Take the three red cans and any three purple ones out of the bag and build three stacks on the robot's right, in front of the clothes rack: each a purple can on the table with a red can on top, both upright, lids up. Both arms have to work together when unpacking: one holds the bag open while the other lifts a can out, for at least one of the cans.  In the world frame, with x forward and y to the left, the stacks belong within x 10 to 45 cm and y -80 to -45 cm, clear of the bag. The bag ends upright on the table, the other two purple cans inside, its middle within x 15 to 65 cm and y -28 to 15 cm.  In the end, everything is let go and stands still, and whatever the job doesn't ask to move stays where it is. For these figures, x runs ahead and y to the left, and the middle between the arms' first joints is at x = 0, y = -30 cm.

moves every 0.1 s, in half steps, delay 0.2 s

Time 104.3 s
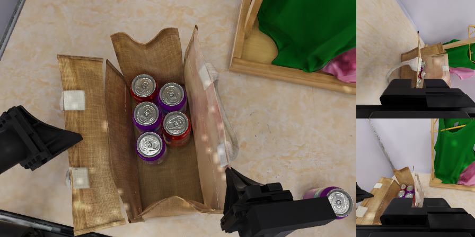C574 R519628266481529594597521513001 L452640282556554563562423511002

R499494502 L497498509
R499494502 L497496508
R497494501 L498496506
R497494501 L501496504
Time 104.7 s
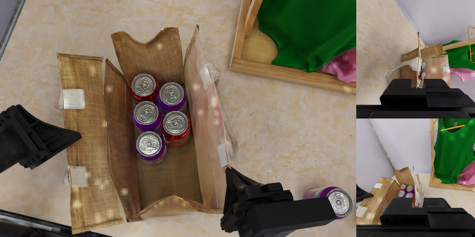C574 R519628266481529594597521513001 L452640283555554564563423511002

R497494501 L501496503
R497494501 L501496503
R497494501 L501496503
R497494501 L502496501
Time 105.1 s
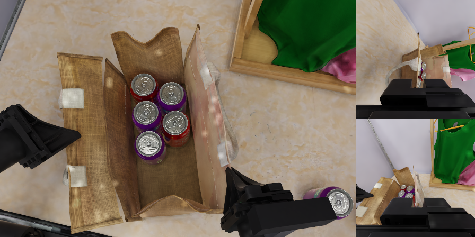C574 R519628266481529594597521513001 L452640283554554565564424511002

R497494501 L502496501
R497494501 L502496501
R497494501
R497494501 L502496501
R497496501 L502496501
R497496501500498500540
R497496501500498500540 L503496499
R499502497499498497540 L503498497
R503528492489498490537 L505498493497504497499
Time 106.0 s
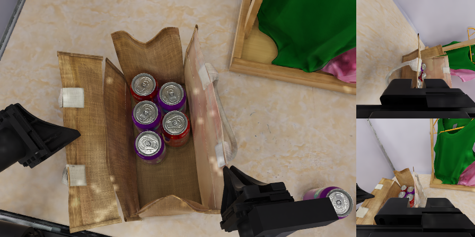C574 R519627267481527594597522513009 L451640284553554566564424511002

R507548492485500484520 L507500492497504497499
R507550492485500484510 L507500492497504497499
R507548492485498484500 L505500491497504497499
R507546492485500484500 L505500491497504497499
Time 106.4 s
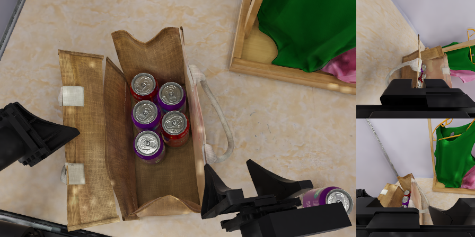C574 R518621268479520596595528515070 L451640284552553567565424510002

R505540493488500487500 L505500491497504497499
R503530492491498490500 L505500493497504497499
R499496496493490491500 L505502493497504497499
R495468496493482491500 L505502493
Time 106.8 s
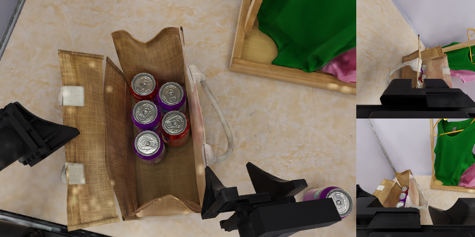C574 R518625267481525595596523514069 L451640284552553567565424510002

R474428501490458481500 L505502493
R457402508486440474500 L505502493
R415430522481420463500 L505502493
R380478531476404455500 L505502493
